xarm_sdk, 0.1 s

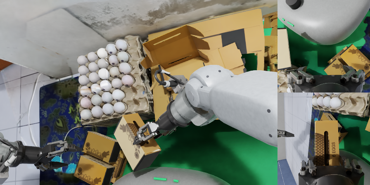R 303 64 318, -42 71 -56, 26 -49 -83, 61. L 228 295 338, -5 -36 -93, -59 76 -26, 96. Camera 317 -200 974, 18 40 -90, 9 -92 -39
right.set_servo_cartesian([303.4, 64.3, 317.8, -123.9, 1.2, 29.9])
right.set_gripper_position(533)
left.set_servo_cartesian([227.8, 295.1, 338.4, -164.3, -14.6, -146.2])
left.set_gripper_position(841)

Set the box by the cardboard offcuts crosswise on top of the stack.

right.set_servo_cartesian([275.0, 125.5, 315.2, -117.1, 5.5, 24.8])
right.set_gripper_position(489)
left.set_servo_cartesian([225.9, 288.8, 329.8, -164.3, -15.2, -147.6])
left.set_gripper_position(850)
